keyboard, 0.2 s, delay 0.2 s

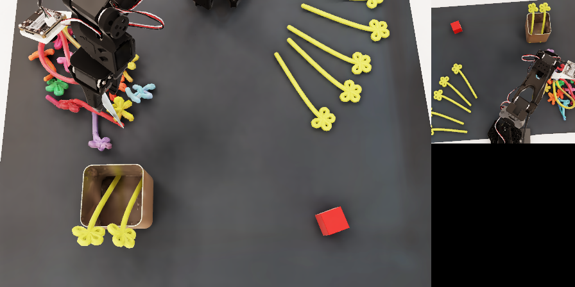R -145 488 185, -15 97 -20, 49 25 84, 24. Camera 561, 0 97 24, 100 0 0

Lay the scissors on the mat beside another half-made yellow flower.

> a1 f2 w3 e4 l1
